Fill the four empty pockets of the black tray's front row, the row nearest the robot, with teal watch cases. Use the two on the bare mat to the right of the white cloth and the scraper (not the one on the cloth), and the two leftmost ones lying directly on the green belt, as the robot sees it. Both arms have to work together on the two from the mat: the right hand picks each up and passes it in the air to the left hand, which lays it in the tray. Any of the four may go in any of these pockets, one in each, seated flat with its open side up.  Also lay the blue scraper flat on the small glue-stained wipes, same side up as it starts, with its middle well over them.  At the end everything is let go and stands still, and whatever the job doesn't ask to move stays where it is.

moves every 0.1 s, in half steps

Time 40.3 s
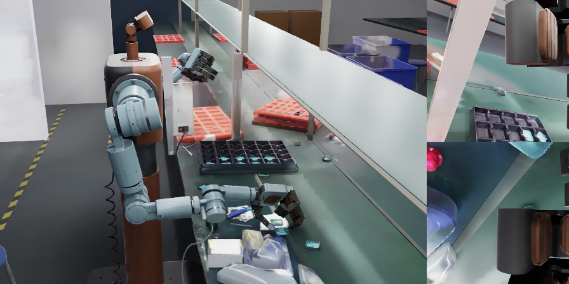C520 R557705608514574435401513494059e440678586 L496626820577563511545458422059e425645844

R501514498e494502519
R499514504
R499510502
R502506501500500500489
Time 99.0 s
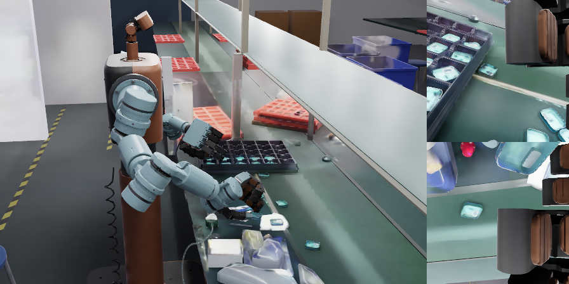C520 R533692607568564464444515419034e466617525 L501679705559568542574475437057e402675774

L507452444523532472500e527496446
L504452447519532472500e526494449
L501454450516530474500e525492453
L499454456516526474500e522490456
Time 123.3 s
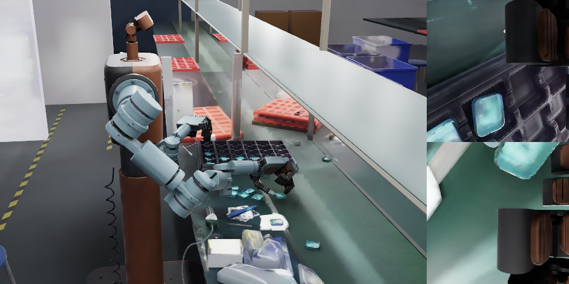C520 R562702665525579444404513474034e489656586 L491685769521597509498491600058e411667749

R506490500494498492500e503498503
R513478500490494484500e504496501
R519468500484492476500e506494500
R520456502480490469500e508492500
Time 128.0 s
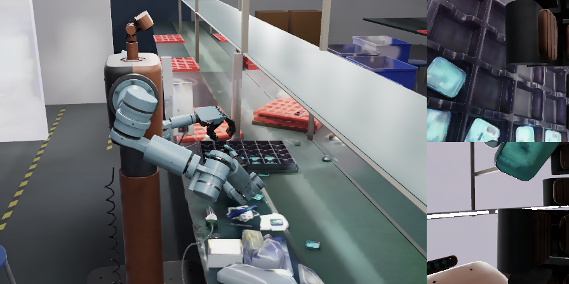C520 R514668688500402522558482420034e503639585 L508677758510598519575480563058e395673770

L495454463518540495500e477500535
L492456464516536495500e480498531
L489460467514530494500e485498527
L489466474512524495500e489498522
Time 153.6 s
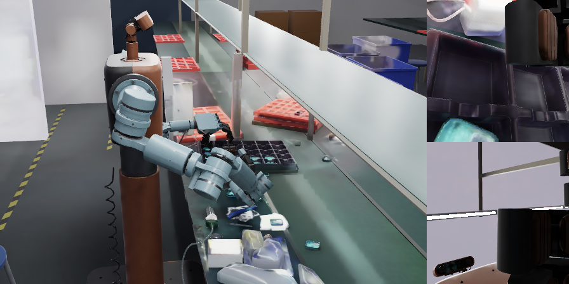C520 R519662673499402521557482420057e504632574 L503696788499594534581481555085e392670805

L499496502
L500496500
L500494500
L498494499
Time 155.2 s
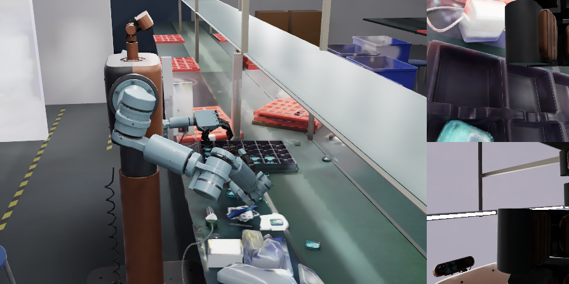C520 R519662673499402521557482420058e504632574 L503692788499594534581482555085e392670805

hold
L501498498500500500473
L499498496500500500473
L501496496
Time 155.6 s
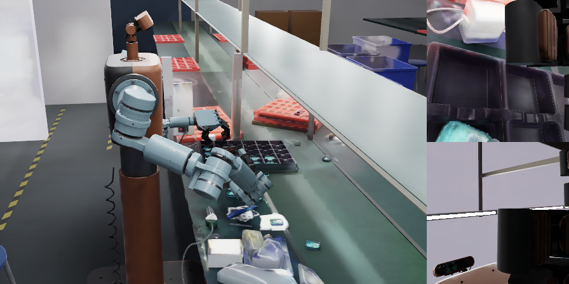C520 R519662673499402521557482420058e504632574 L503692788499594534581481555056e392670804

L501498496
L501498496
L499498496
L499498496
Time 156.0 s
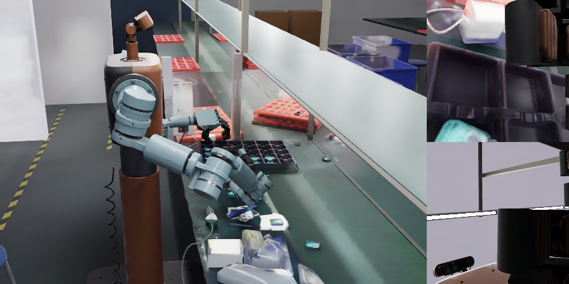C520 R519662673499402521557482420058e504632574 L503691787498594534581482556057e392670803

L501498496
L501498496
L501496496
L501496496
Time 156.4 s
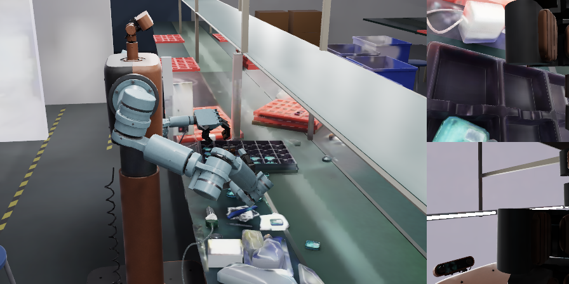C520 R519662673499402521557482420058e504632574 L503691787498594534581481556057e392670802

L501498496
L499498496
L499498496
L501498496
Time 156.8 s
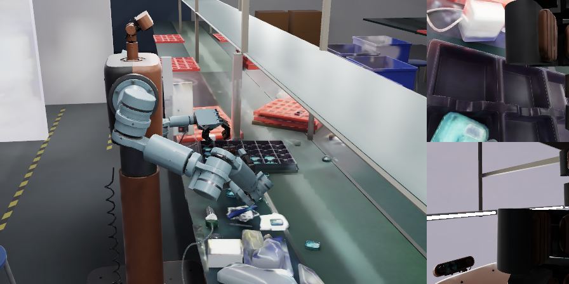C520 R519662673499402521557482420058e504632574 L503690786498594534581482556057e392671802

L501498496
L501496496
L501496496
L501498496
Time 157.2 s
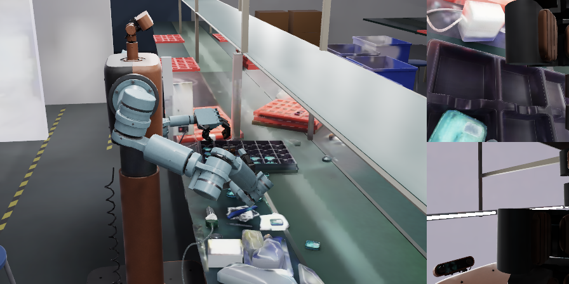C520 R519662673499402521557482420058e504632574 L503690785498594534581481556057e392671801

L499498496
L499498498
L501498496
L501498496
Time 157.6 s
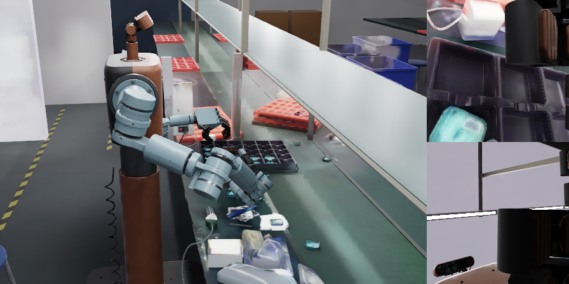C520 R519662673499402521557482420058e504632574 L503689784498594534581482556057e392671800

L501496496
L501498496
L501498496
L499498496
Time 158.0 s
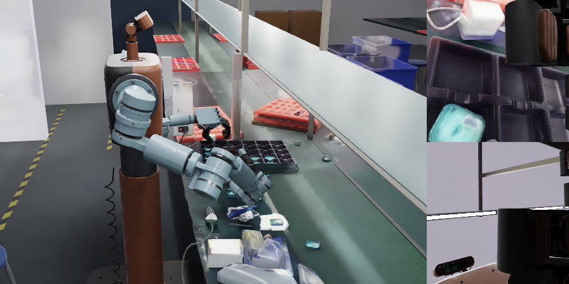C520 R519662673499402521557482420058e504632574 L503689783498594534581482556057e392672799

L499496496
L501498496e507500504
L501498496e509500505
L501496496
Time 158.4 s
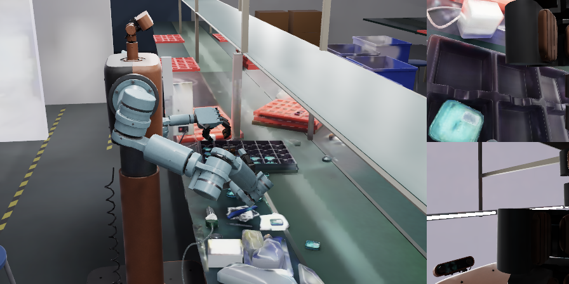C520 R519662673499402521557482420058e504632574 L503688782498594534581481555057e393672799

L501498496
L501498496
L499498496
L499498498
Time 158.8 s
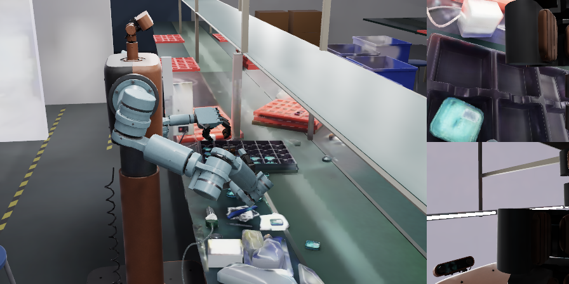C520 R519662673499402521557482420058e504632574 L503687782498594534581482555057e393672798

L501498498
L501496496
L501496496
L501498496
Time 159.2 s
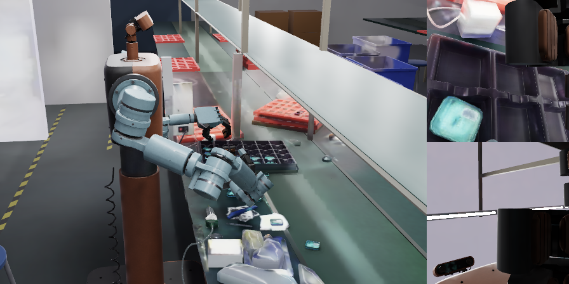C520 R519662673499402521557482420058e504632574 L504687781498594534581481555057e394672797

L499498496
L499498496
L501498496
L501498496
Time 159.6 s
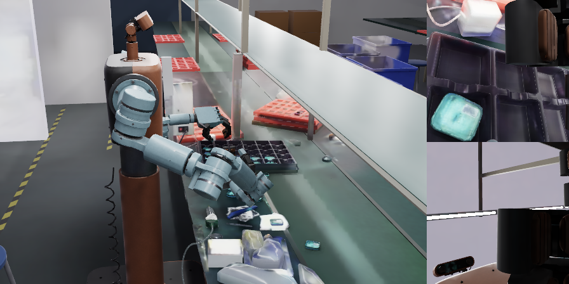C520 R519662673499402521557482420058e504632574 L504686780498594534581482555057e394672796

L501498496
L501498496
L501496496
L499496496
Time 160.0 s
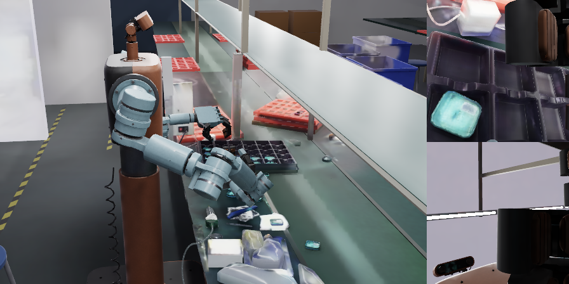C520 R519662673499402521557482420058e504632574 L504686779498594534581482555057e394673795

L501498496
L501498496
hold
hold
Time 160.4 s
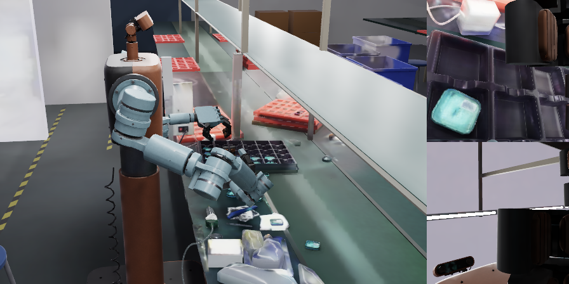C520 R519662673499402521557482420058e504632574 L504685779498594534581482555057e394673794

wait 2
L506498495e502502492
L522492482506502495500e509508469
L544484465509504490500e520512443
L562482448514506490500e532512418
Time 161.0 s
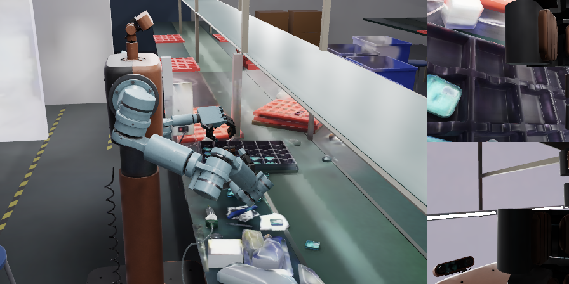C520 R519662673499402521557482420058e504632574 L510683772504592538582475552057e397674785

L574482431517508493500e542508398
L579488413519510500500e551500388
L581492399518514503500e556488385
L578496390515518507500e555478389
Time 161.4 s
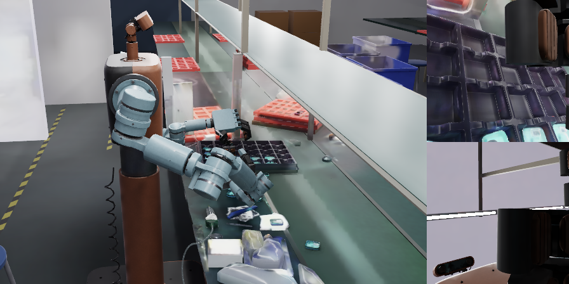C520 R519662673499402521557482420058e504632574 L527681753508586551587469539057e407673763

L567502391512520510500e551470401
L553504397507518511500e544466417
L538502418505514510500e535470440
L522498448502510507500e521480465
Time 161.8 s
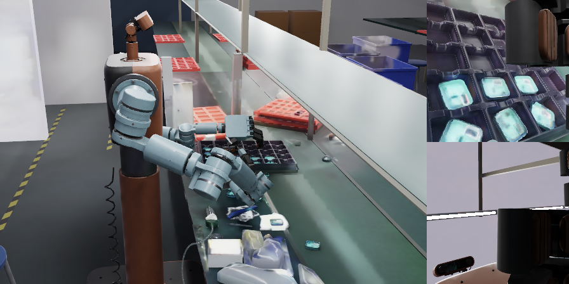C520 R519662673499402521557482420058e504632574 L537682733509583554593473526057e415668748

L508498481e507492485
hold
hold
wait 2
L505506497504500501500e505498497
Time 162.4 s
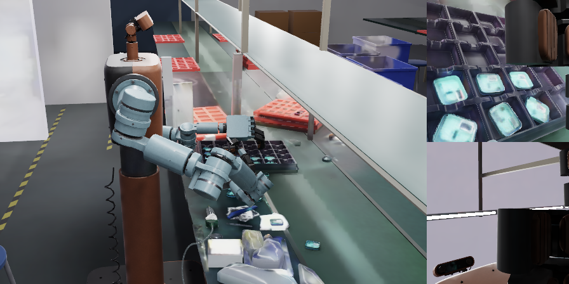C520 R519662673499402521557482420058e504632574 L538682732509583555593474525057e417667746

L519518493511502504500e519496493
L533532489520506508500e537492488
L543542484528510511500e549486484
L546550474531512514500e558480482
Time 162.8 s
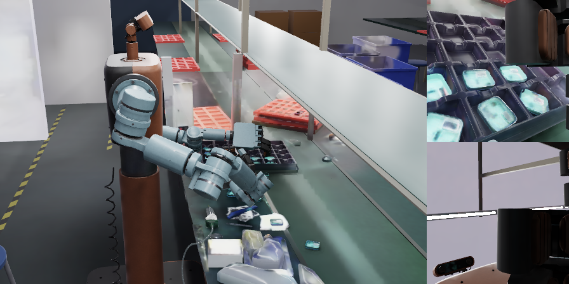C520 R519662673499402521557482420058e504632574 L545690729507573568596477515057e424664744

L543554469533514516500e560474481
L535550461526516516500e558472482
L526544462524516516500e551472484
L517534465517514514500e540476487
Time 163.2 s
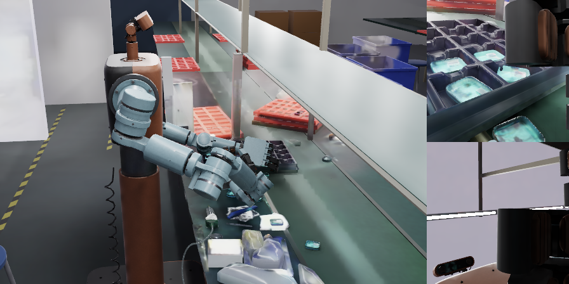C520 R519662673499402521557482420058e504632574 L551701721507560580599487500057e435660741

L509516478510508507500e523484493
L504504493e509494497
hold
hold
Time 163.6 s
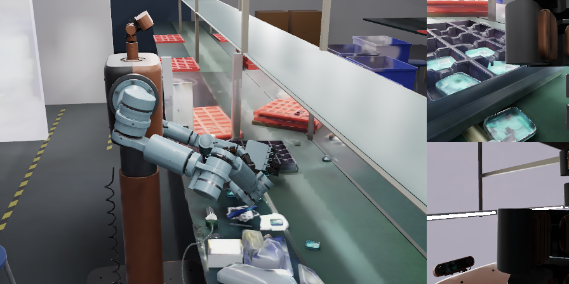C520 R519662673499402522557482420058e504632574 L552702719508557582599489497057e437658740

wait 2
L501504511
L501508523
L502510528
L502510528500502500500
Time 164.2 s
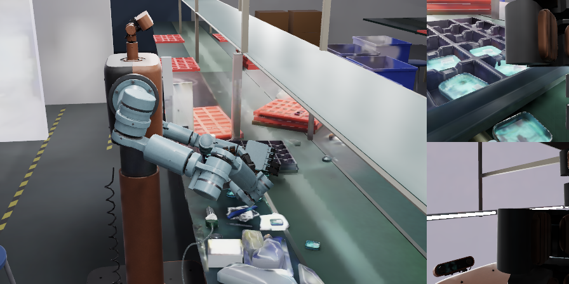C520 R519662673499402522557482420058e504632574 L552704724508557582599490498057e437661743

L500510527
L502510528
L500508519
L501510509
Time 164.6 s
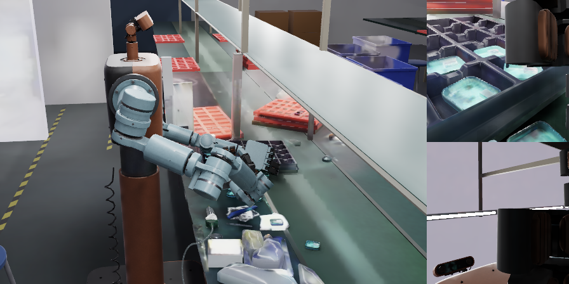C520 R519662673499402522557482420058e504632574 L553706729508557582599490497057e437664747

L499514502
L500512500
L500508500
L504506501500500500489
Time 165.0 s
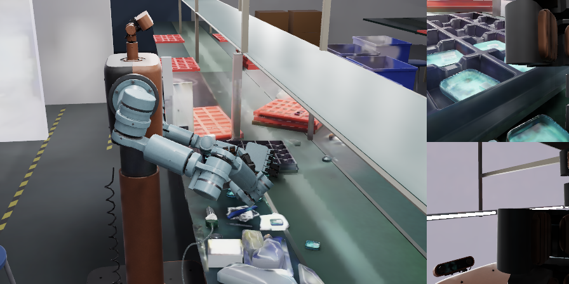C520 R519662673499402522557482420058e504632574 L553708729508557582599489497056e438664749

L506506500499500502490
L502502499500500500486
L500500500500500500491
hold
